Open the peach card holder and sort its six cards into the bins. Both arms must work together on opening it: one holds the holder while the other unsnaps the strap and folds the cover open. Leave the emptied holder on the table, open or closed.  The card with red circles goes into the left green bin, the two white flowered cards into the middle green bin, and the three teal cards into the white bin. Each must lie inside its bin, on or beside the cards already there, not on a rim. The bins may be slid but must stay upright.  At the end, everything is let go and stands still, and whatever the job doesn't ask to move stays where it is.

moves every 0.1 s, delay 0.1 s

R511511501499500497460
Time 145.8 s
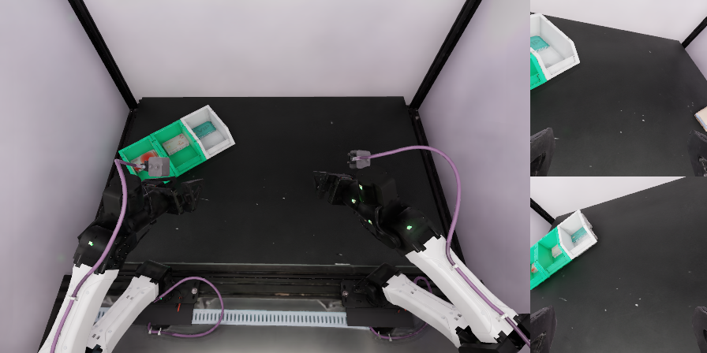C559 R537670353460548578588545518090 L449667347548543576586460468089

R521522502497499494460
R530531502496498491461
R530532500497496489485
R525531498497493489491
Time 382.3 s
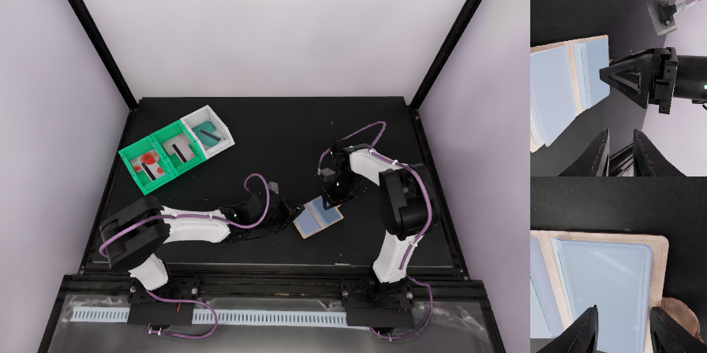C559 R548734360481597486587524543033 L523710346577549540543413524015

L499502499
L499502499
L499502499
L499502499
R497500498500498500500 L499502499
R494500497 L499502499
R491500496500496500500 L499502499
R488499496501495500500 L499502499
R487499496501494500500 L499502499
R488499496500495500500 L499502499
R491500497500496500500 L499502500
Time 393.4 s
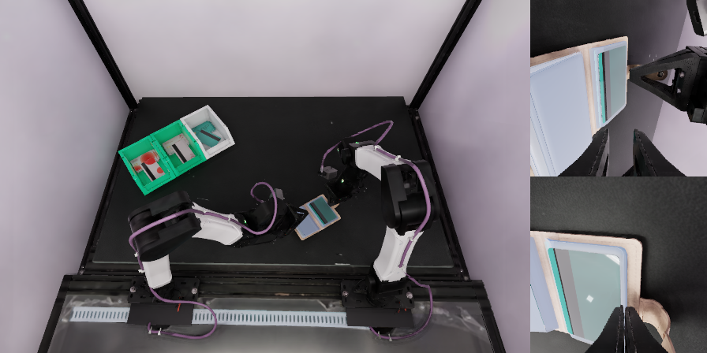C559 R548734362472594483583533545000 L527722347576550541544413525015

R501508495
R501505495
R501505494
R501505494
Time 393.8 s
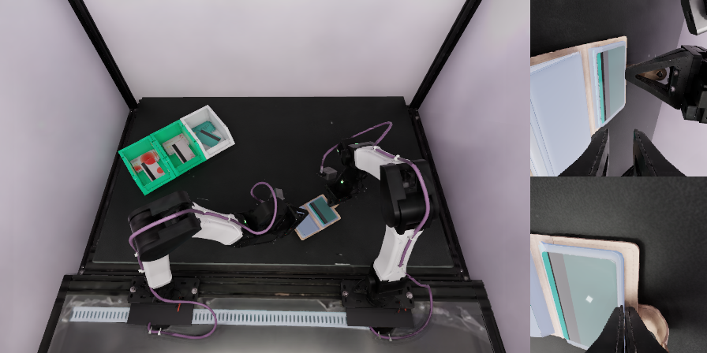C559 R548735362472594483583533545000 L527722347576550541543413525015

R501505494
R501504494
R501504494
R501504494
R501504494
R501504494
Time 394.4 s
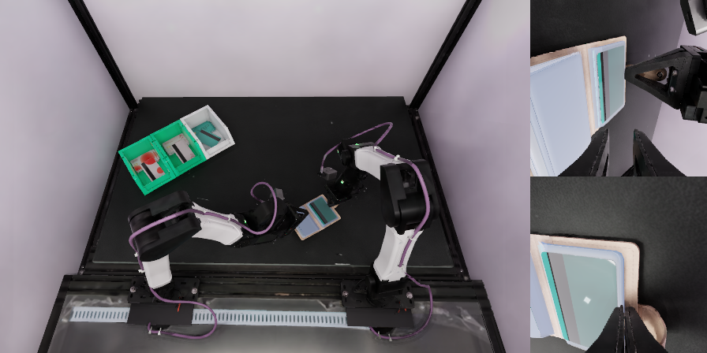C559 R548735362471594483583533545000 L527722347576550541543413525015

R502504494
R502504494
R502504497 L503505501
R501505499 L506511503
R499505498 L508516504
R495504497498498498500 L509520504
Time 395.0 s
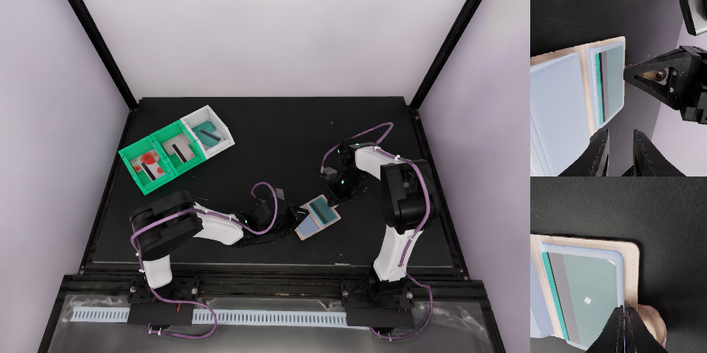C559 R548735362471594484583534545000 L528724348576550542543413525015

R493505496498497498500 L508517504
R490505495498496498500 L508513504
R487505494498495498500 L508509503
R485505493498494498500 L506508503
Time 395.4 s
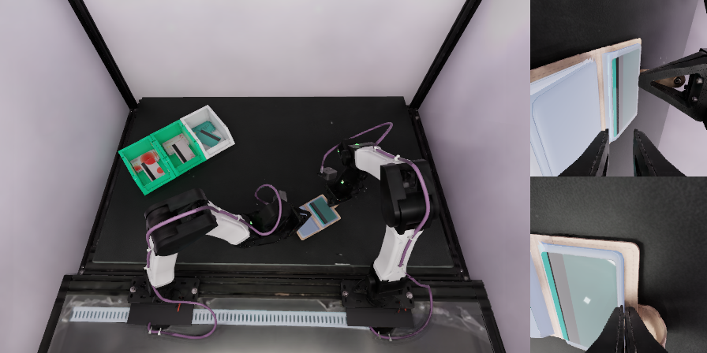C559 R548735362472595483583533546000 L530729349576550541544414525015

R485505493498495499500 L504506502
R484505492497495500500 L504506501
R484505492497495500500 L504507502
R484505492497495501500 L503507501
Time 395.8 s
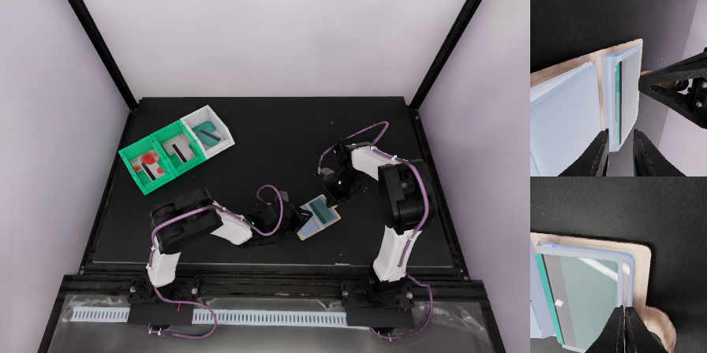C559 R547735361474595483582531548000 L532730349576549542543413525015

R484505492497495501500 L503508501
R485505492497496502500 L503509501
R488505494497498502500 L502508501
R490505494497498502500 L501507501
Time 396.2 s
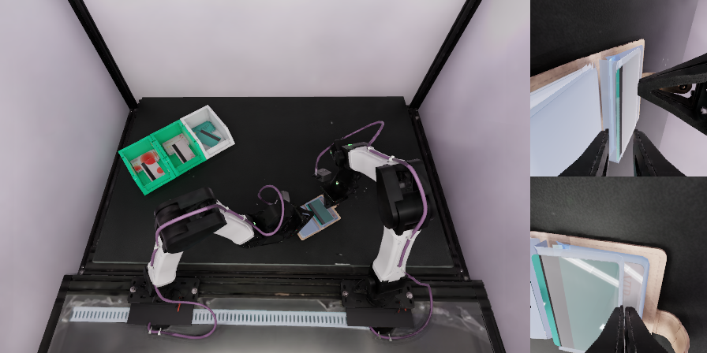C559 R545735360475595482581531550000 L533731350576549542543413525015

R490505494497498502500 L500505500
R490505494497498502500 L500504500
R490505494497498502500 L500504500
R490505494497498502500 L500504500
R490505494497498502500 L500504500
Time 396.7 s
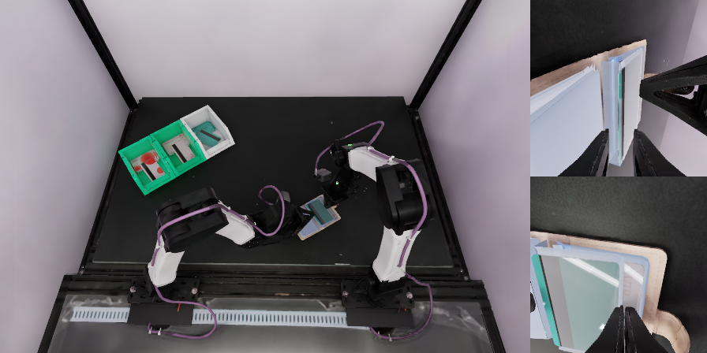C559 R545735360475595482581531550000 L533732350576549542543413525015

R490505494497498502500 L500502500
R490505494497498502500
R490505494497498502500
R490505494497498502500
R490505494497498502500
R490505494497498502500
R494504496497498502500 L500503500
R496504497497498502500 L500505500
R497504498497498502500 L501505500
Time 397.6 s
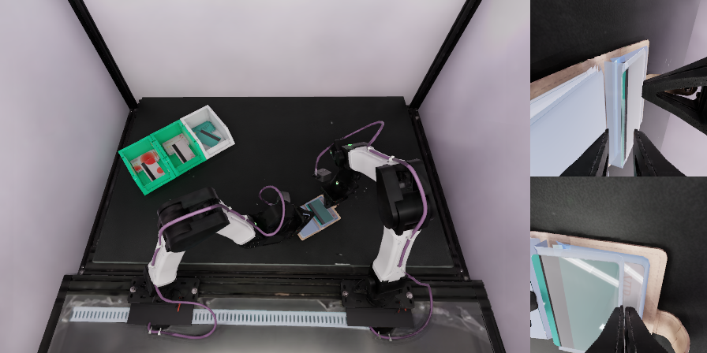C559 R545735360475595482580531551000 L533732350576549542543413525015

R497504498497499502500 L501506501
R497504499497499501500 L501507501
R497504499 L502506501
R497504499 L502506501
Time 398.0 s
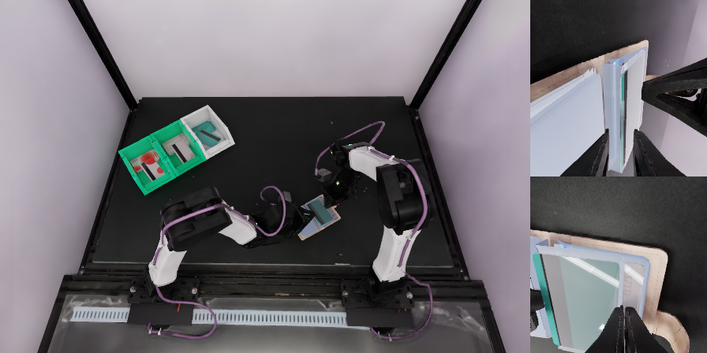C559 R545735360474595482580532551000 L534733351577548542542413524015

R497504499 L502504502
R497504499 L502503502
R497504499 L501503501
R497504499 L499504500499499503500
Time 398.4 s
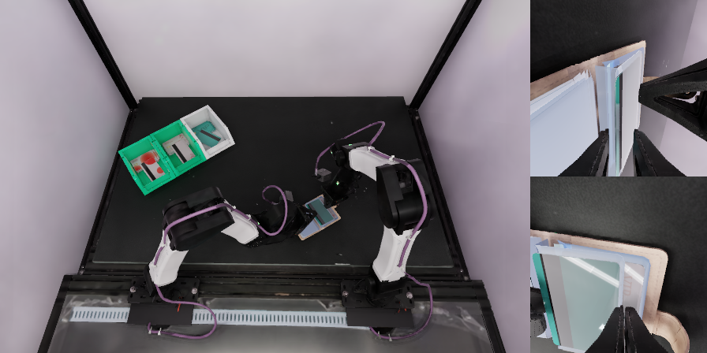C559 R545735360474595482580532551000 L536732351577548542541412524015

R497504499 L497506499498499503500
R497504499 L497506499498500503500
R497504499 L498506498498500503500
R497504499 L498505498
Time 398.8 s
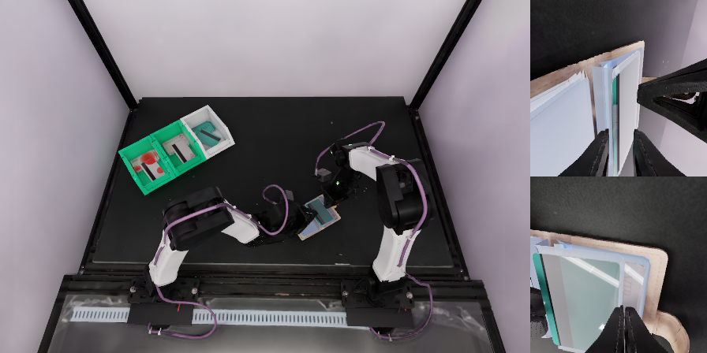C559 R545735360474595482580532551000 L536733351577549542542413524015

R497504499 L498504499
R497504499 L498503499
R497504499 L498502499
R497504499 L499502499
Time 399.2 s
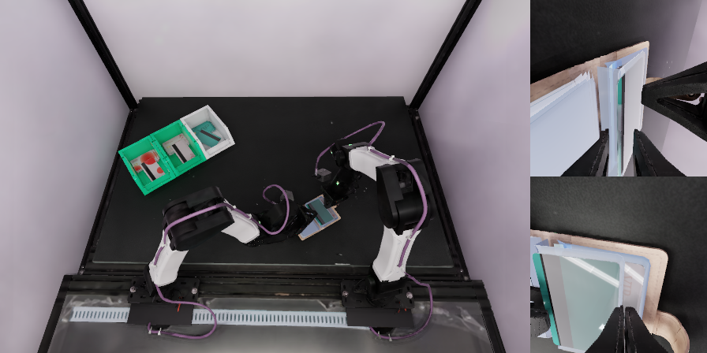C559 R545735360474595482580532551000 L536733351576550542543413525015

R497504499 L499502499
R497504499 L498502499
R497504499 L498502499
R497504499 L499502499
R497504499 L499501499
R497504499 L498502499
R497504499 L499501499
R497504499 L499501499
R499506500498500501507 L499501499500500500495
R501507500 L499501499500500500495
R502509501 L499501499500500500495
R504511501 L500500500500500499495
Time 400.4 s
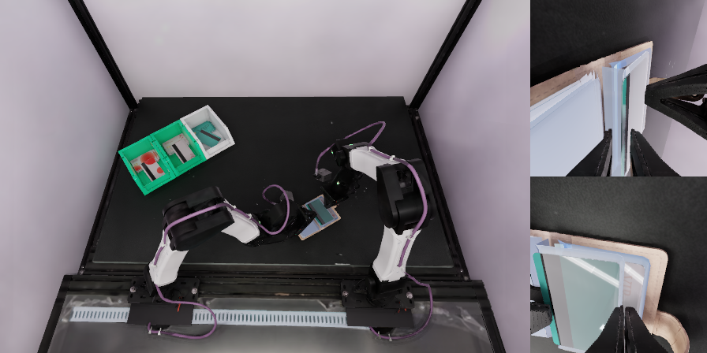C559 R545735360473594481579533551000 L535734351576551541544414525010

R504511500497499499500 L499497499501500498495
R503511499497499498500 L498494498503501495495
R503510499498499497500 L495495496504501493500
R504510499498499497500 L493494496505501491500
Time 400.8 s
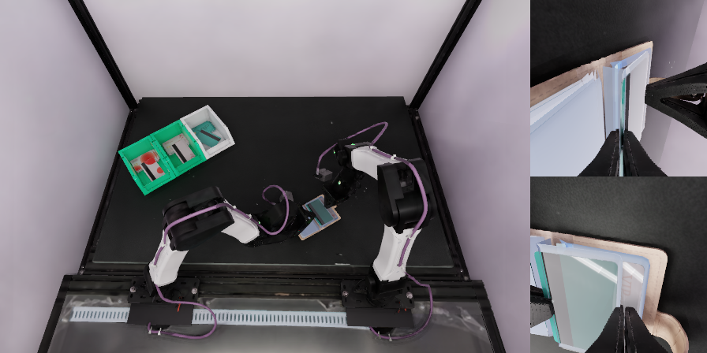C559 R546735361470593481579536550000 L535734351576549542542413525001

R504510499498499497500 L492493495506501490500
R504510499498499496500 L493491496507500489500
R503510499498499496500 L492491495507500489507
R504510499498499496500 L491490495507500489500
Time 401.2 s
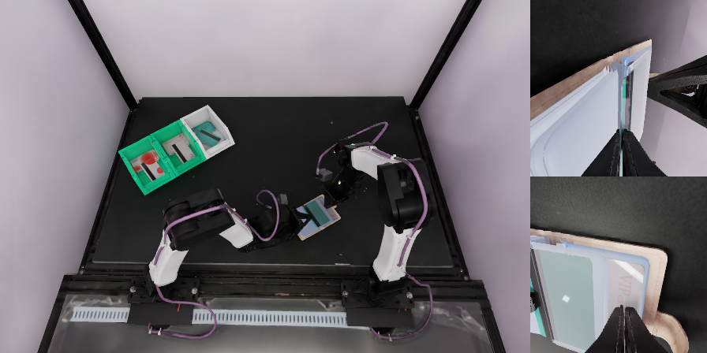C559 R545735360470593481579536550000 L531734349580543543536410522001

R504510499498499496500 L488490494506500490500
R504510500498499496500 L488490494506500491500
R504510500498499496500 L488490493505500492500
R504510499498499496500 L488490494505500493500
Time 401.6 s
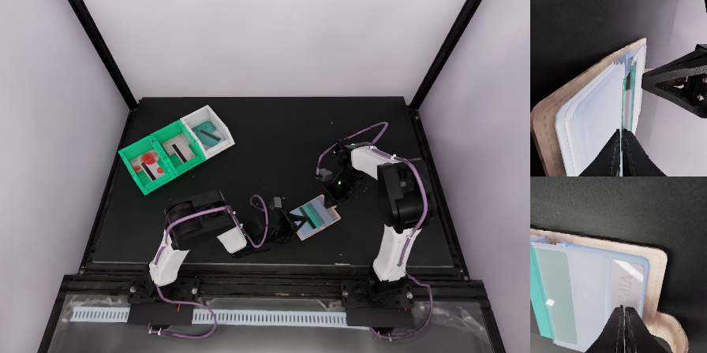C559 R545735360470593481579536550000 L527733347582536544531407519001

R504510500498499496500 L489491495505500494500
R504510500498499496500 L491491496504500495500
R504510500498499496500 L493491496504500496500
R504510499498499496500 L493491496504500496500
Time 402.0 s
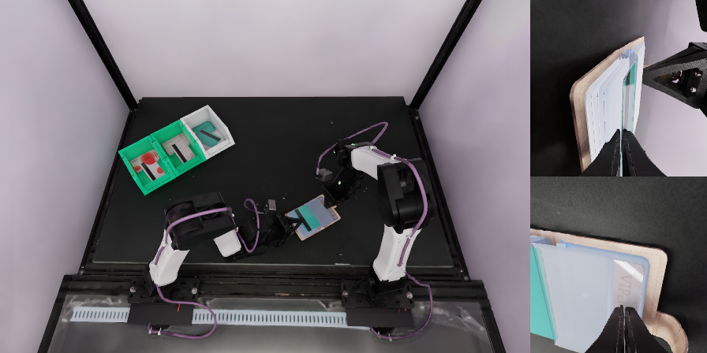C559 R545735360470593481579536550000 L523732345583534545528406518001

R504510500498499496500 L493491496503500496500
R504510499498499496500 L492491496503500497500
R504510500498499496500 L495491497503500497500
R504510500498499496500 L497491498503500498500
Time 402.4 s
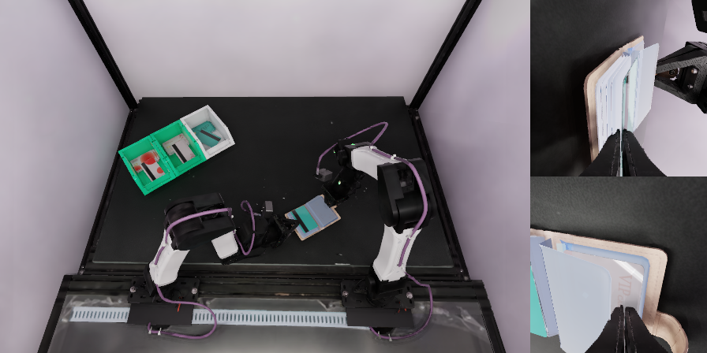C559 R545735360470593481579536550000 L521732344583532545527405517001

R504510500498499496500 L499492499503500498500
R504510500498499496500 L499492499503500498500
R504510499498499496500 L499492499503500498500
R504510500498499496500 L499492499503500498500
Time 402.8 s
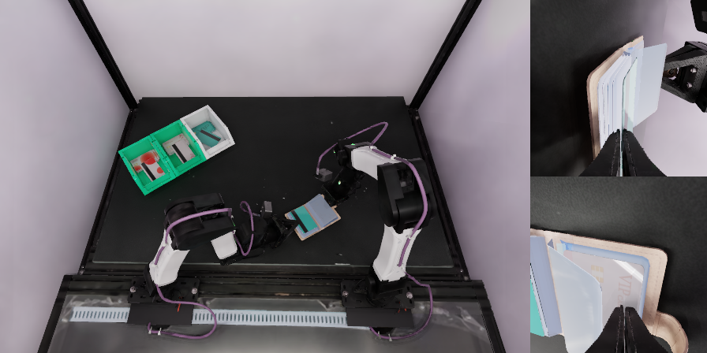C559 R545735360470593481579536550000 L521732344583532545527405517001

R504510499498499496500 L500492500503500498500
R504510500498499496500 L501492500
R504510499498499496500 L502492501
R504510499498499496500 L502492501
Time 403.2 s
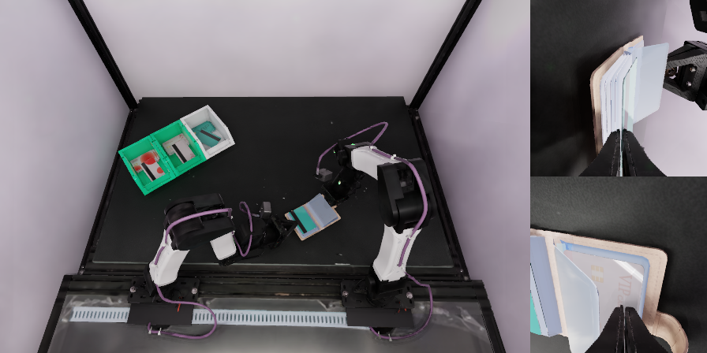C559 R545735360470593481579536550000 L520732344583532545527405516001

R504510500498499496500 L503492501
R504510500498499496500 L503493501
R504510500498499496500 L502494501
R504510499498499496500 L502496501
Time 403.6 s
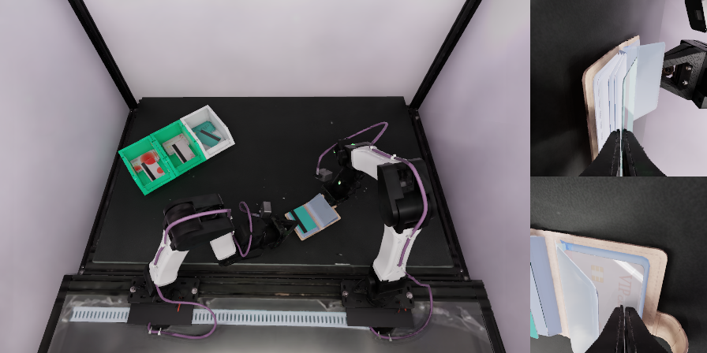C559 R545735360470593481579536550000 L521731344584531545526405515001

R504510499498499496500 L501497501
R504510500498499496500 L501498501
R504510500498499496500
R504510499498499496500
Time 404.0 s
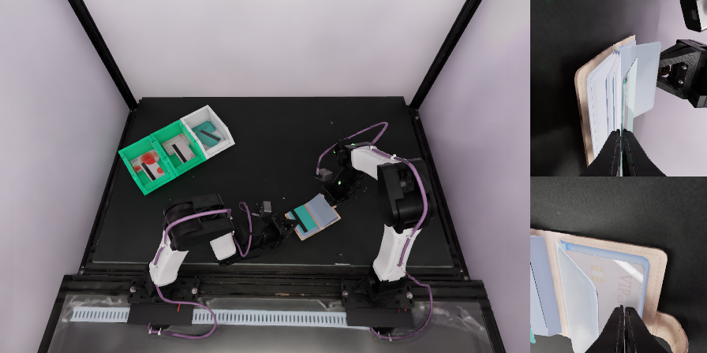C559 R545735360470593481579536550000 L521730344584530546526404515001

R504510500498499496500
R504510500498499496500
R504510500498499496500 L496487502
R504510500498499496500 L490475503
R503504499496501500500 L482469512496498505500
R503498500494504503500 L475475518492497512500
R503498500494504503500 L476497517490497515500
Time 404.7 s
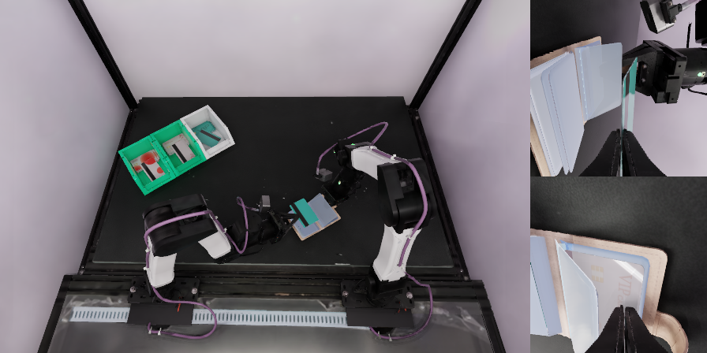C559 R545735360469593480579537550000 L519714347584523549519403513001

R500494500494504504500 L475510517487498519500
R497490498494503505500 L476516515485499521500
R495486497494503506500 L472509519484499522500
R495485497494502506500 L477503515488499517500
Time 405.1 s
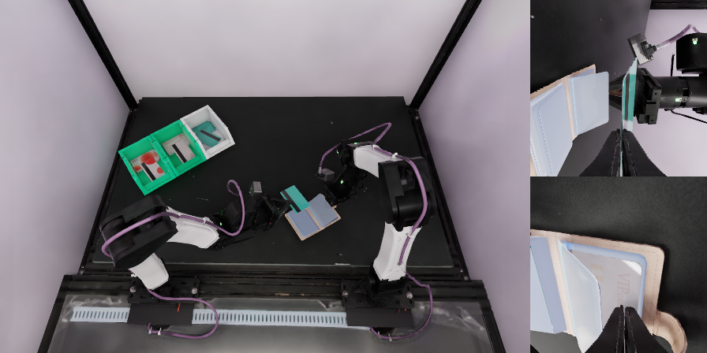C559 R546735360465591477579542545000 L512710355578536551530407521001

R489481497496501506500 L477502513488500516500
R483477498497501507500 L475508512486501518500
R479473498498501507500 L470505518485500519500
R481473501499501507500 L476502513488500514500
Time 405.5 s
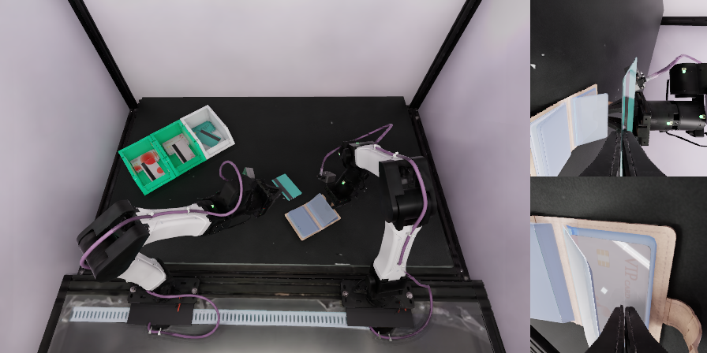C559 R545734357462588473578546542000 L506704362572547552538412527001

R476472499501501505500 L476501512488501513500
R473470498502502504500 L473506512486501514500
R469468495503502504500 L468503520485499515500
R474469497503503504500 L474503515488500512500
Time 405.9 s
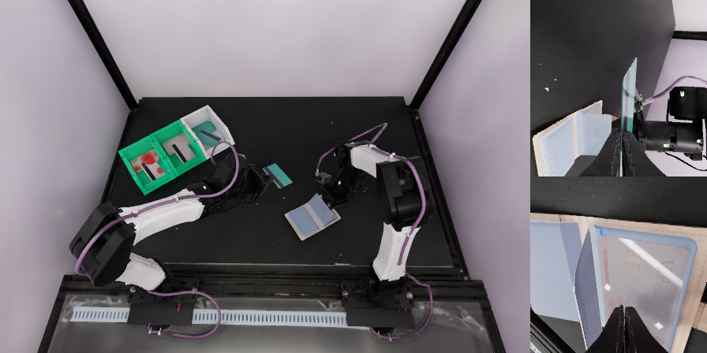C559 R540731355462588471577547543000 L499697370565555552544417533001

R474475494502503504500 L474510513487500511500
R473482491501504503500 L472519513485500511500
R468486486501503502500 L467518522484498512500
R472486489502503503500 L474517518487498509500
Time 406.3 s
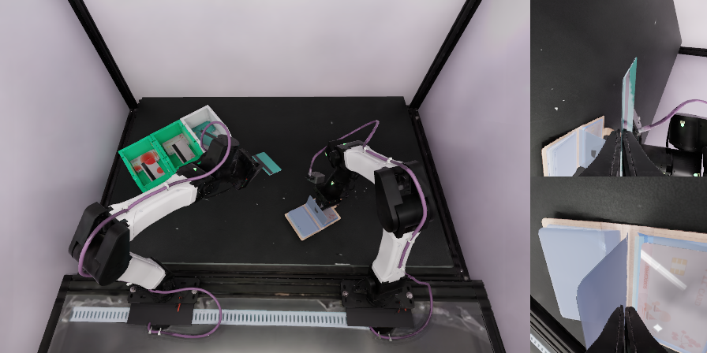C559 R534729352463588471577546543000 L491694378559562552548421539001

R474489493503504502500 L475520516487499508500
R476493497504504502500 L474524515486499507500
R474498495504504501500 L469523524486498507500
R477496496504503501500 L475520520488498506500
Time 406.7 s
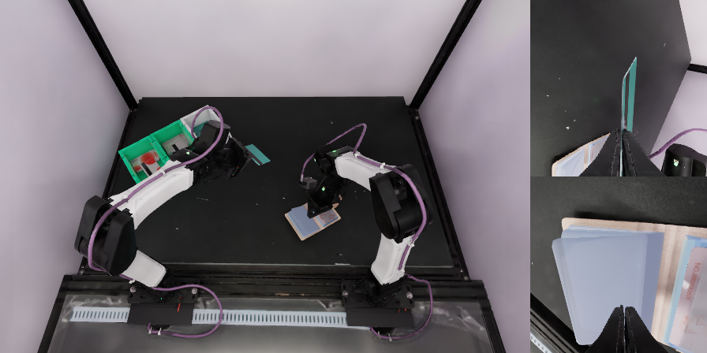C559 R528730348465589471578545543000 L483694387553567551550426545001

R481499500505503501500 L476520518488499505500
R483501502506503500500 L476520517488500505500
R484506501507503499500 L472520524487499505500
R486504501506502499500 L475520519488499504500
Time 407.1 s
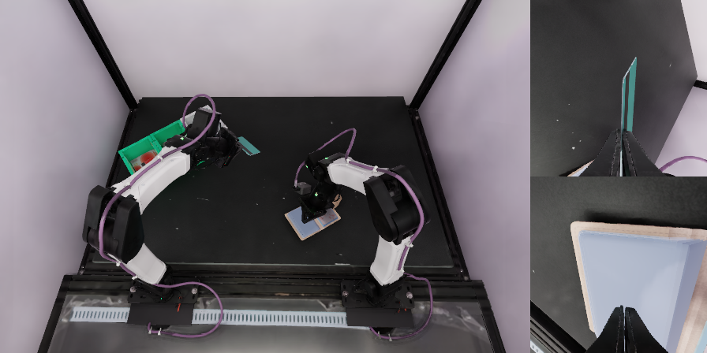C559 R525732346466590473580543542000 L476695396548571551551430549001

R490496503505501499500 L476521517488499504500
R494488505504501499500 L476522516488500503500
R497481507504500499500 L471520523487498503500
R497480507504500499500 L475520518488498502500
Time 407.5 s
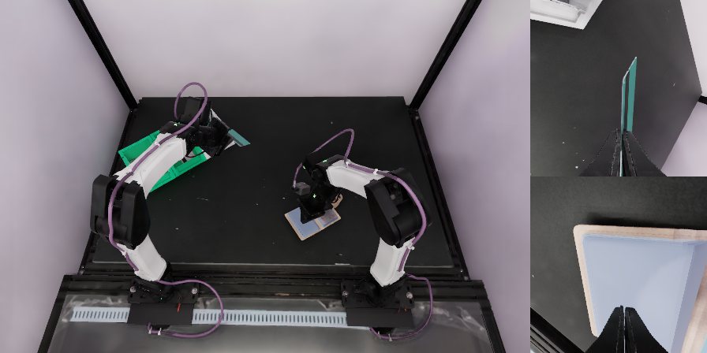C559 R525732346467591475581541543000 L468695405544574551552433553001

R505478513505500498500 L475521516488498503500
R513476517506500498500 L476522515487499503500
R519474522507500498500 L471521522487498503500
R516476520506500499500 L474522517488498502500
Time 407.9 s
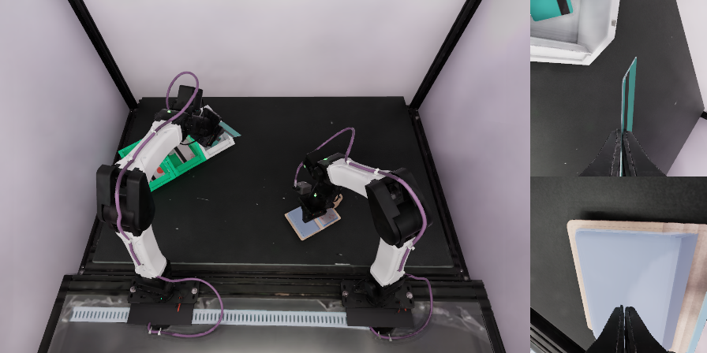C559 R528731348470592475582538542000 L461695414539577551552436557001

R517477520506499500500 L473524514487498502500
R518479519506498500500 L474524514486498502500
R522480521506498499500 L471521522486498502500
R517481519506499499500 L474523515487498501500
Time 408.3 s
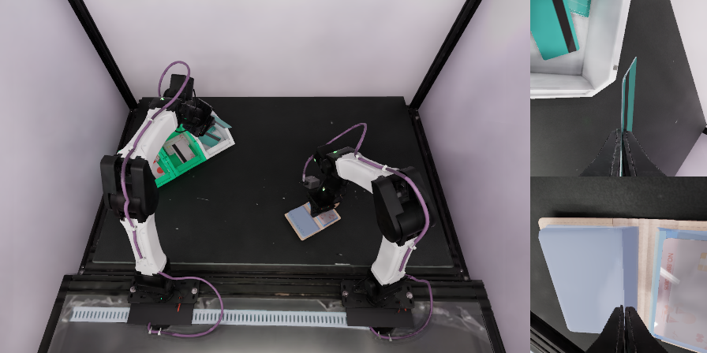C559 R535729352471593477583536542000 L453695423535579550551439560001

R513484516506498499500 L473526512486497501500
R510486513505498500500 L474527509485497502500
R509487513504498500500 L473524516486497502500
R508487513504499500500 L474525513486497502500
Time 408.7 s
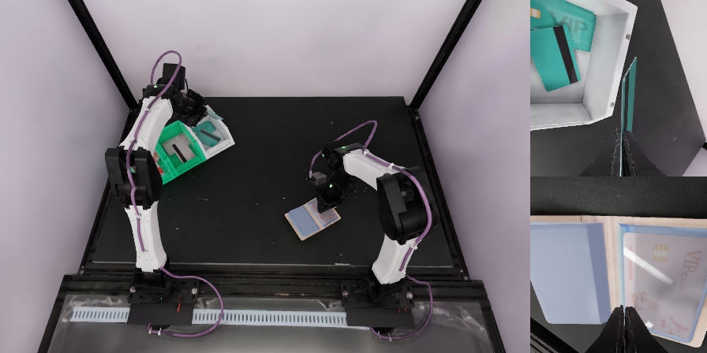C559 R540729354472594478583535544000 L446695432532581550551441563001

R509490515504499500500 L480528500486498501500
R510494515504499500500 L488528489486499501500
R512497515503499500500 L493526484487500500500
R511499515 L495523487489500500500
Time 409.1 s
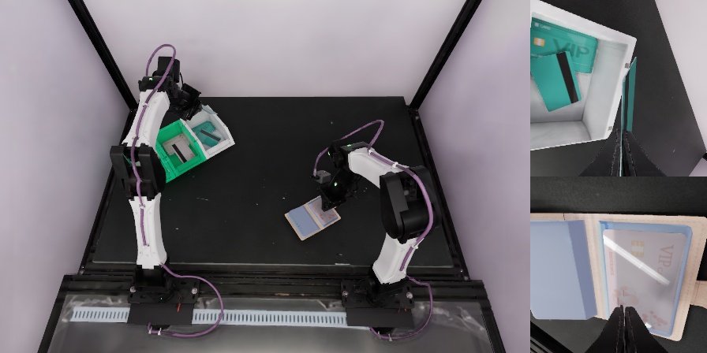C559 R543729356472594479583534544000 L442697435530583547550444566001

R508498515503499500500 L495522490490499500500
R504496514504499500500 L495521491491499499500
R503495514504499501500 L496519493492499499500
R503495515505499501500 L496515495494499499500
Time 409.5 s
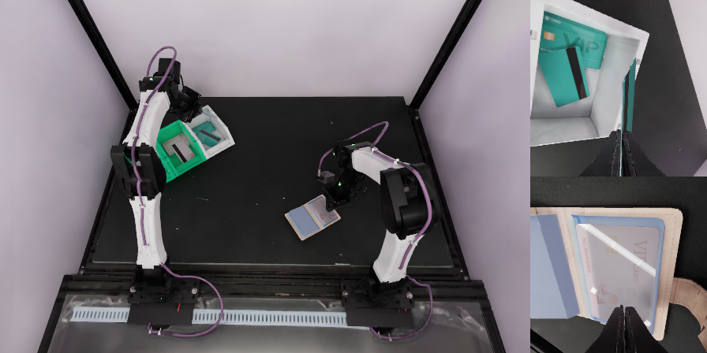C559 R546731356473594478583534544000 L442700433530586542551448569001

R504496516504499501500 L498508497496499499500
R504497516504499501500
R503496515504499500500 L502496500
R501494516505499500500 L502496501
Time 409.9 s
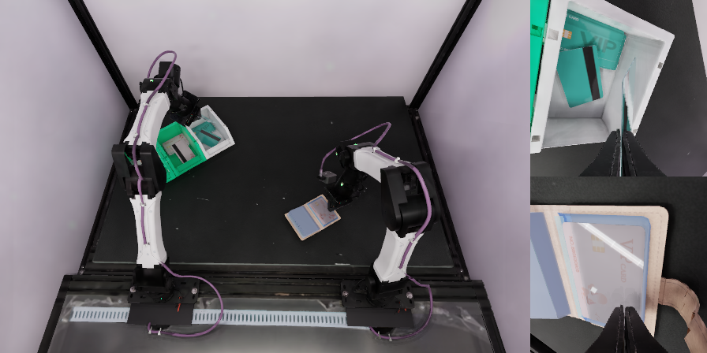C559 R548733357473593477583535544000 L441703432529587539550451571001

R499492515505500500500 L502497501
R498491515505500501500 L502497501
R498491515505500501500 L502498500
R498491514505500501500 L502499500
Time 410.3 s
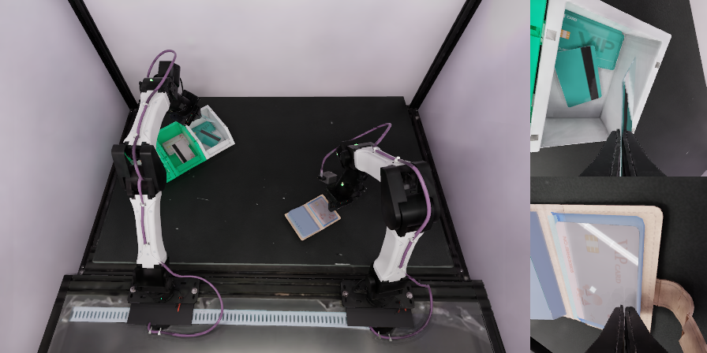C559 R548733357473594478583535544000 L441703432530587540550451571001

R498492512504500501500
R499495507
R500497503
hold
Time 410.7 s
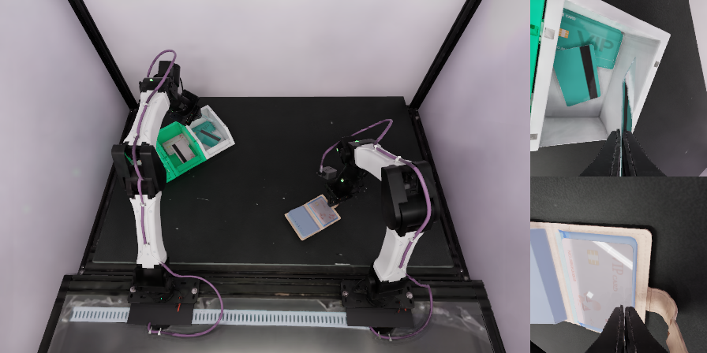C559 R548731361472594481583533546000 L441703432530587539550451571001

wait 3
R501502498 L502513501496501504500
R503505497500501500500 L503526502491500507500
R503505497 L501525502492500507500
R502508496 L501534499488500509500
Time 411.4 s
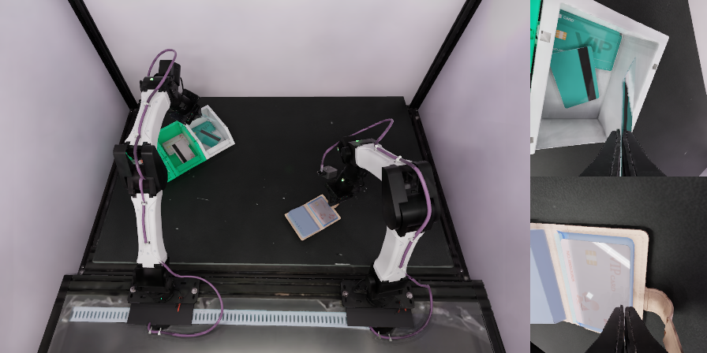C559 R548731361472594482583533545000 L441705435529588539550452572001

R501509495 L502535492486500509500
R501510494 L501529495488500510500
R501512492 L500529491489500509500
R501513491 L498527487489500507500
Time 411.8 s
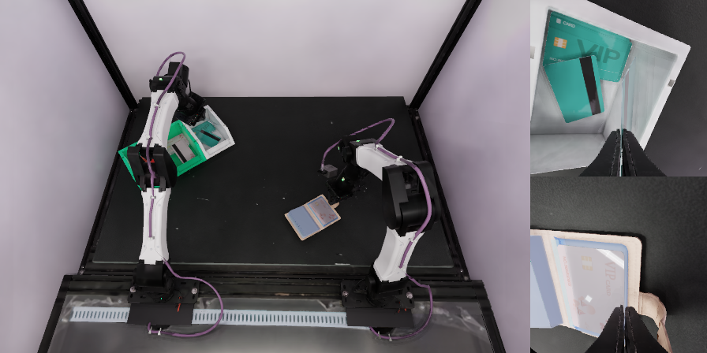C559 R548731362472595484583533546000 L442712437524591532553460575001

R502514490 L497523486490499506500
R502513491497500499500 L497516491494499505500
R502514490497500499500 L498515494496499505500
R502514490497500499500 L499516495497500504500
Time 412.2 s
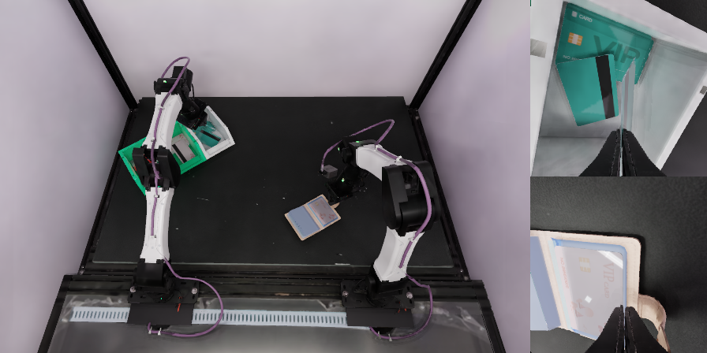C559 R548732362472594484583533546000 L442718434522594526553466578001

R502514490497500499500 L499512497498500504500
R502514490497500499500 L500498502503500503500
R502514490496500499500 L499493503504500503500
R502513489496500499500 L499493501503500503500
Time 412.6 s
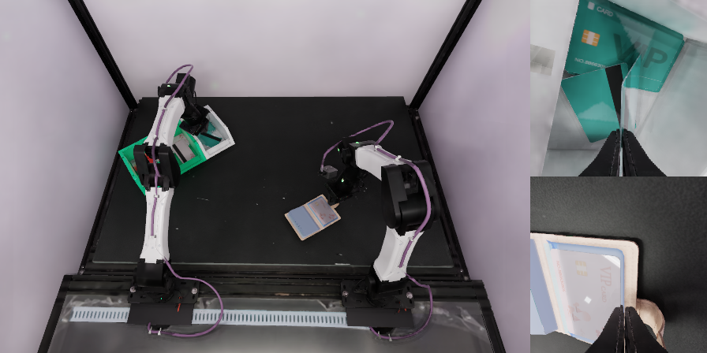C559 R548733362472595484583533546000 L442724433522595522553469579001

R502512489496500499500 L499493501503500503500
R502510490 L499493501502500503500
R502509490 L499493500501500503500
R502510490 L499493499501500503500
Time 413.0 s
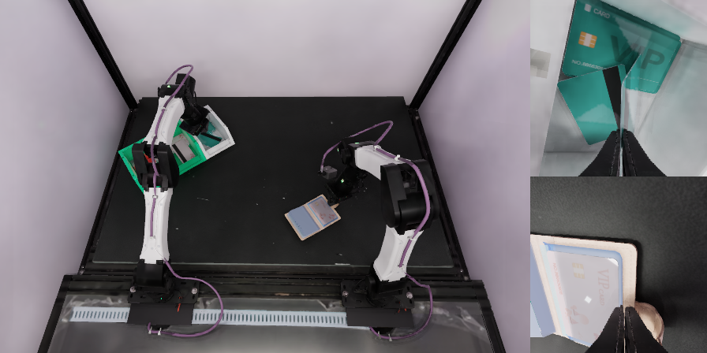C559 R548734362472594484583533546000 L442724433522595523553468578001

R502508491 L499492500501500503500
R501506494 L499494499501500503500
R501504495 L500494499
R501504495 L500495498
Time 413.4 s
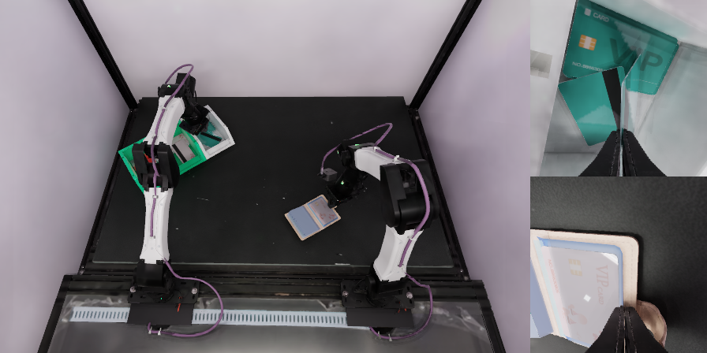C559 R549735361472594482583533545000 L442723434520595524554469578001

R501504495 L500495499
R501504495 L499495499
R501504495 L499495499
R501504495 L499495499
